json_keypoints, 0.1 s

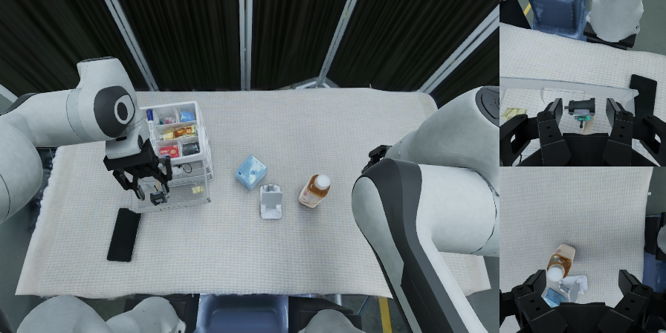R 332 -253 319, 1 1 -100, -100 2 -1, 85. L 334 251 195, -55 -16 -82, -31 95 2, 52. Camera 165 -6 872, 35 2 -94, 7 -100 1
{"right": {"points": [330.9, -254.8, 438.8, 384.5, -254.2, 319.3, 279.6, -252.2, 318.3]}, "left": {"points": [400.9, 271.1, 292.9, 323.2, 285.9, 195.7, 345.5, 217.0, 194.3]}}

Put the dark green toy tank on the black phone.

{"left": {"points": [397.3, 268.9, 280.7, 321.8, 283.8, 181.8, 344.3, 214.8, 180.8]}}
